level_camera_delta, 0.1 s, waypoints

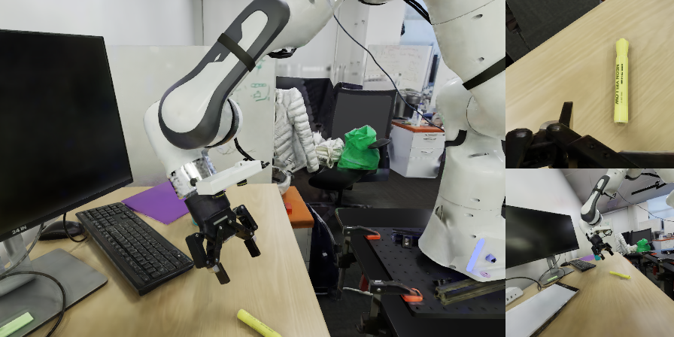R -19 366 441, 48 81 -35, -59 0 -81, 88. Camera 469, 0 35 94, 100 0 0

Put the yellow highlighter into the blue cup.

R492522491499505499500
